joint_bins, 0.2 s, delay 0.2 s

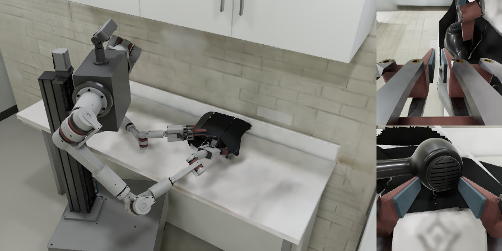R joints 135 -81 -145 -72 69 30 -31, 551 121 55, 44 82 -37, 88 -48 0, 60. L joints -63 -97 145 -102 115 62 1, 447 149 122, 98 19 0, 0 0 -100, 9. Camera 539 -1497 1290, -9 82 -56, 99 10 0

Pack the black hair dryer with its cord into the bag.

125 126 133 130 127 130 123 191 128 128 128 128 128 128 128 6
